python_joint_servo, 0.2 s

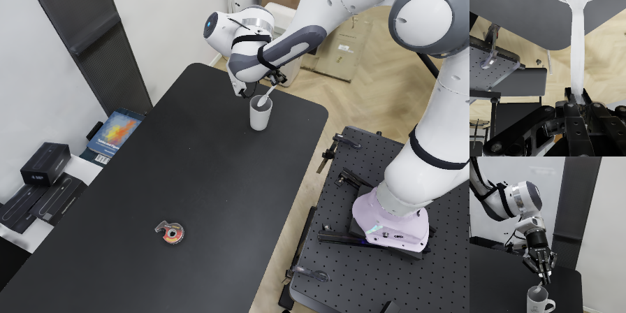R joints -38 20 23 -114 -42 99 147, 427 -277 246, -53 -45 -72, 62 -78 4, 9. Camera 281 455 944, 21 -47 -86, -91 -41 0
arm.servo_j([-0.663, 0.344, 0.408, -1.987, -0.739, 1.721, 2.574])
arm.gripper.move(0.009)

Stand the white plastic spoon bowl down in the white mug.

arm.servo_j([-0.560, 0.594, 0.369, -1.773, -0.791, 1.544, 2.650])
arm.gripper.move(0.000)
